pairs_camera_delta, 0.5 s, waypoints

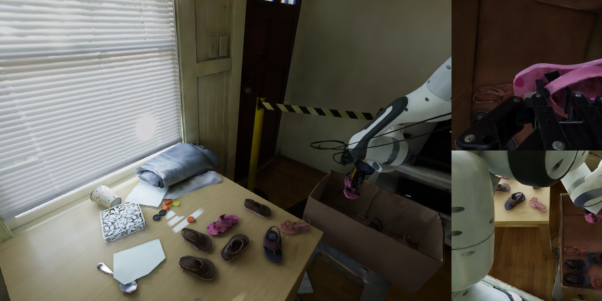R 569 173 990, -10 81 58, 53 -44 72, 21. Camera 754, 3 -85 -52

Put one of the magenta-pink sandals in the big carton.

position x=-3 y=+85 z=+63 rotation rx=-1.0 ry=+10.8 rz=+9.6 grip=-21
